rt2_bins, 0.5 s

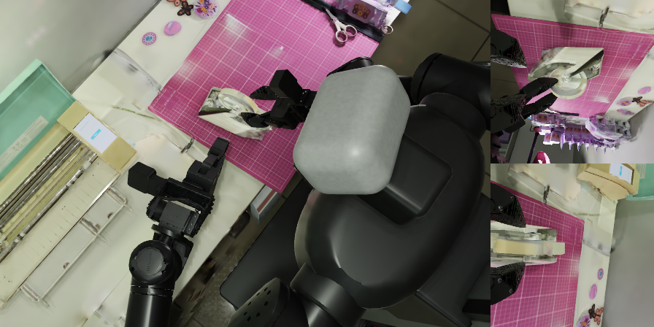R 370 -145 119, 75 15 -64, 21 -98 1, 49. L 323 8 222, 20 -76 -62, 15 -60 79, 38. Camera 94 226 1216, 16 -21 -96, -79 -61 0

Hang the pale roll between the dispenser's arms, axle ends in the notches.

0 107 123 153 128 128 128 116 128 128 128 128 128 128 148
